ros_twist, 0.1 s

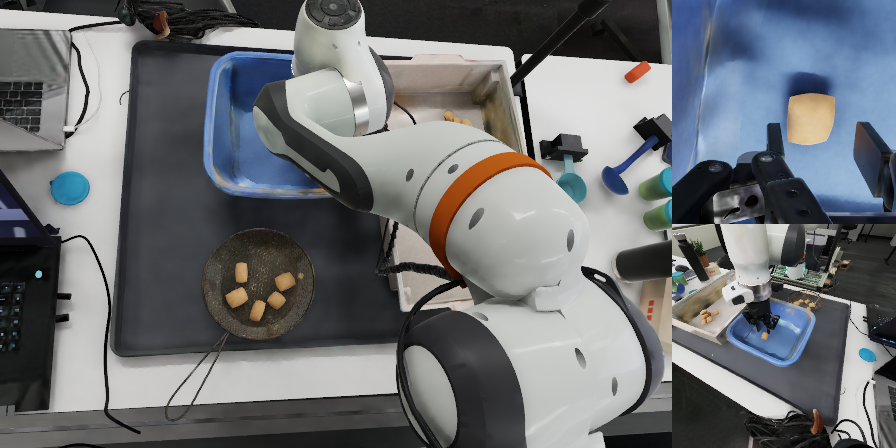R 681 118 58, -1 -1 -100, -17 99 -1, 42. Camera 299 200 855, 23 -16 -96, -3 -99 16

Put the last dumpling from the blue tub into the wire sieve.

twist: {linear: {x: -0.002, y: 0.000, z: -0.026}, angular: {x: 0.00, y: 0.00, z: 0.00}}
gripper: {position: 0.041}
